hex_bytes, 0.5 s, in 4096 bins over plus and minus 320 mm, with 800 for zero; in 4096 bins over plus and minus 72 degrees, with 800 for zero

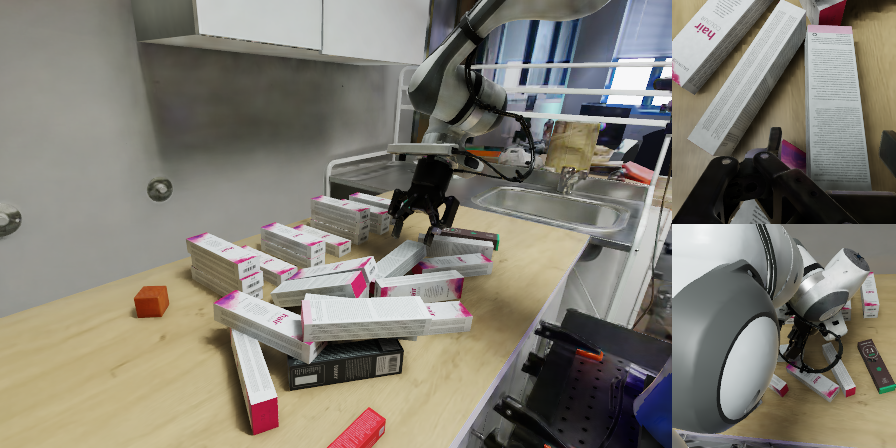R 158 285 673, -33 84 -43, -70 9 71, 74. Camera 365, 1 35 94, 100 -2 0

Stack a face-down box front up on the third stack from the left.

803802802803803801277
